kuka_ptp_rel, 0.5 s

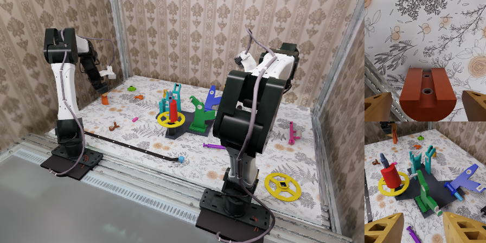R joints -10 66 63 -54 -59 -54, 270 -205 276, 42 79 -45, 89 -46 1, 39. L joints 28 118 94 -60 11 62, 380 480 71, 17 -12 -98, -55 -84 0, 72. Camera -405 -304 598, 76 31 -58, 38 -92 0

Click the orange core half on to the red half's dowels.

R: GRIP(39.7)
L: PTP_REL {A1 0.00, A2 0.10, A3 0.06, A4 -0.05, A5 0.10, A6 -0.08}
L: GRIP(12.4)
